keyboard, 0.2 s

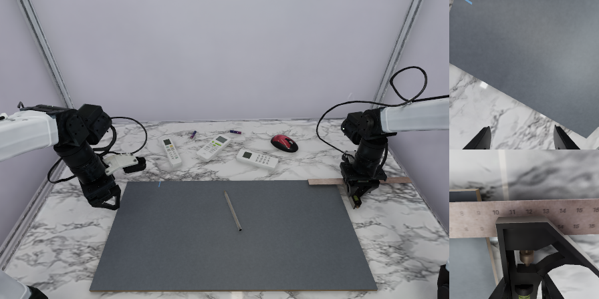R 360 622 532, 2 100 -4, 100 -2 -2, 28. L -282 533 448, 14 99 10, 54 1 -84, 55. Camera 656, -1 65 76, 100 1 0

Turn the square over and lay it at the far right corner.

R> d1 r1 x28
